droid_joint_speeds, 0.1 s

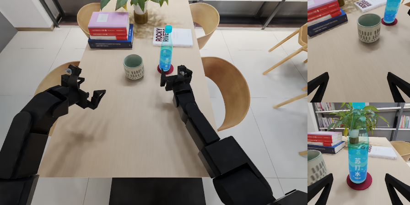R joints -13 0 22 -73 -6 -9 -6, 653 -59 96, 98 21 0, 21 -98 0, 89. L joints -2 -27 3 104 25 -26 -40, 534 262 128, 78 -35 -52, -48 -87 -12, 99. Torso joints 60. Base. Camera 217 26 558, 49 0 -87, 0 -100 0

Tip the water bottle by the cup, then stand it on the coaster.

done
